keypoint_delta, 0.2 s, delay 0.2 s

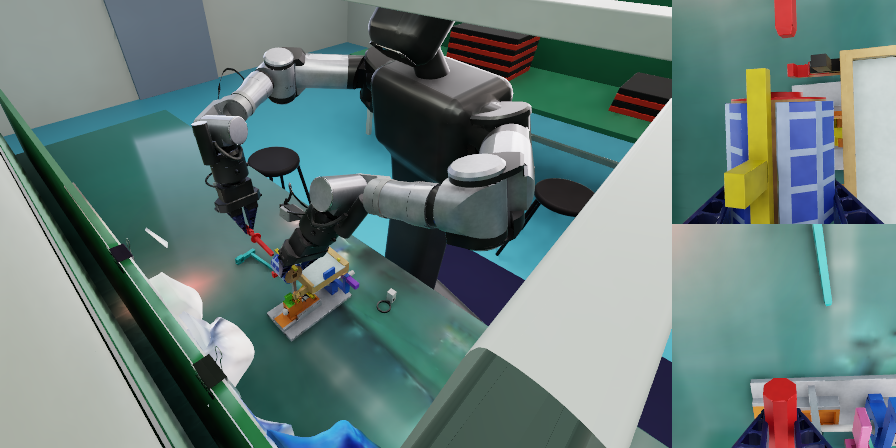R -246 670 751, 6 99 -12, 76 3 65, 16. L -109 661 589, -47 88 10, 73 32 61, 54. Camera 871, 0 65 76, 100 0 0

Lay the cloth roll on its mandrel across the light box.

R498495491515501511491500491 L492502508471486473531513523
